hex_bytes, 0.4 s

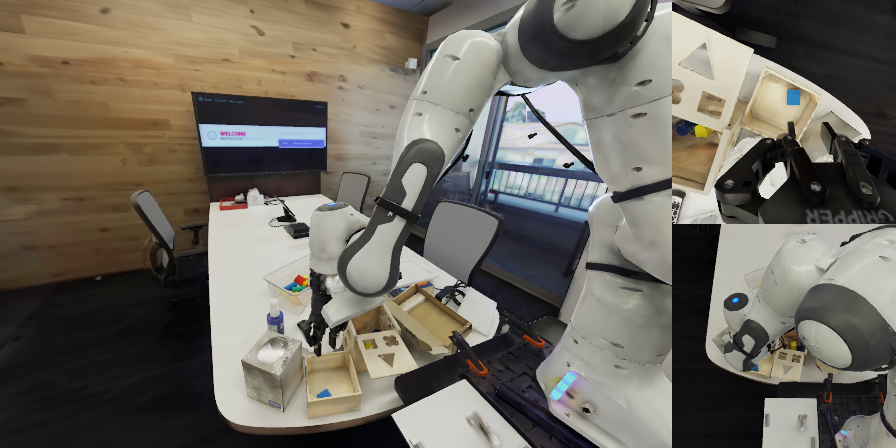R -16 471 452, -2 100 -4, -81 -4 -58, 37. Camera 656, 1 34 94, 100 -2 0

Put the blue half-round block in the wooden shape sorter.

80E78FA8D77C80B7ED7EC
